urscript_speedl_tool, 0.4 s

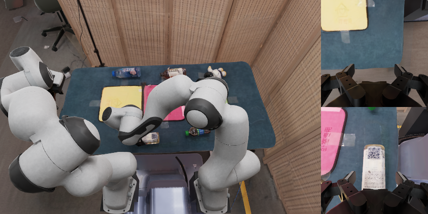R -97 1077 430, 45 89 3, 9 -2 -100, 85. L -517 847 531, 0 100 -2, -1 -2 -100, 85. Camera 1161, 0 86 50, 100 0 0

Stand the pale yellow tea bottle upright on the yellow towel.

speedl(in_tool([0.000, 0.000, 0.000, 0.01, 0.00, 0.00]), a=5) # right
rq_move(0) # right
speedl(in_tool([0.001, 0.000, 0.001, 0.00, 0.00, 0.00]), a=5) # left
rq_move(0) # left
